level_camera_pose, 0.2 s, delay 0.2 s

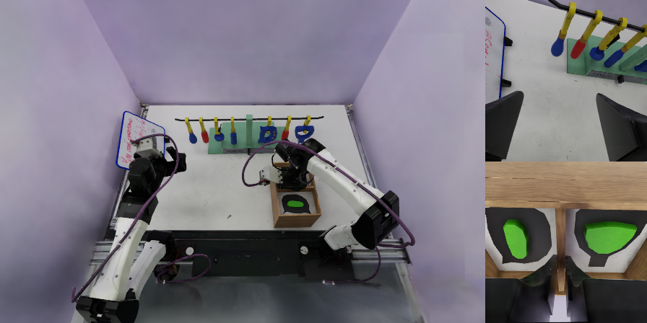R 192 794 364, -8 100 0, -3 0 100, 8. L -262 696 443, 7 26 96, 96 -28 1, 88. Camera 950, -1 86 52, 100 1 0
R548699341492600500497500600008 L434674361507526596596472501088

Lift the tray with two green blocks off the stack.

R551693341491600500507500600000
